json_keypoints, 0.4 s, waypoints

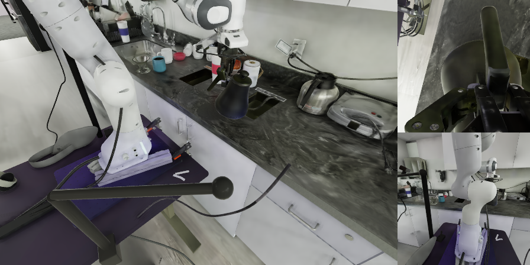R 396 -148 170, 3 0 -100, 95 32 3, 19. Camera -181 -624 549, 50 56 -67, 74 -67 0
{"arm": {"points": [393.3, -148.1, 290.1, 378.0, -153.8, 169.6, 414.9, -141.4, 170.6]}}

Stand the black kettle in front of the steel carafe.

{"arm": {"points": [420.9, -316.5, 279.0, 411.9, -321.1, 159.0, 431.3, -316.4, 159.1]}}
